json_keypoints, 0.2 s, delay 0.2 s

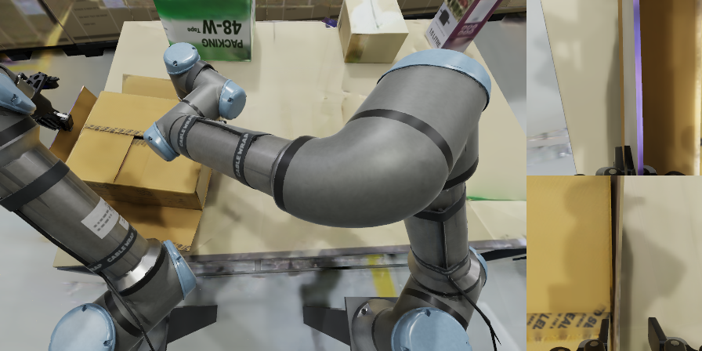R 532 172 201, 0 -1 -100, -8 -100 1, 36. L 575 644 166, -2 -18 -98, -9 -98 18, 5. Camera 64 -4 900, 44 0 -90, 1 -100 1
{"right": {"points": [531.8, 172.6, 321.1, 534.0, 199.6, 200.9, 529.3, 144.2, 201.3]}, "left": {"points": [576.5, 666.6, 283.7, 573.5, 632.5, 168.0, 575.6, 656.5, 163.5]}}

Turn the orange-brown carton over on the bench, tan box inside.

{"right": {"points": [532.9, 181.6, 317.3, 535.1, 209.3, 197.2, 530.3, 153.1, 197.4]}, "left": {"points": [575.4, 669.0, 270.4, 572.4, 635.9, 154.6, 573.9, 655.5, 150.7]}}
